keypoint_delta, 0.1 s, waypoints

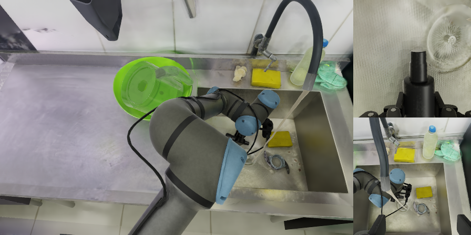R 385 337 252, 2 87 49, 100 3 -8, 88. L 240 984 416, -21 97 -13, -26 -18 -95, 37. Camera 1017, -3 87 48, 100 4 0

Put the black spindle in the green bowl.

L487403492503505539479490471
